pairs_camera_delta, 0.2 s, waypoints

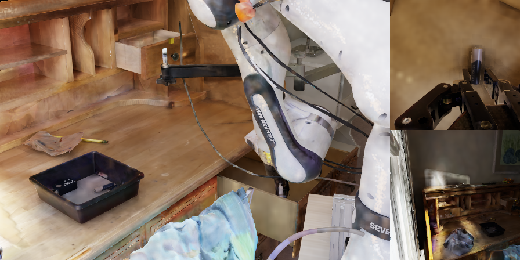R 234 174 1267, 22 70 68, -14 72 -68, 26. Camera 715, 0 -91 -40

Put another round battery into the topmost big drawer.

position x=-4 y=-27 z=-25 rotation rx=+1.0 ry=+1.0 rz=+0.1 grip=-1
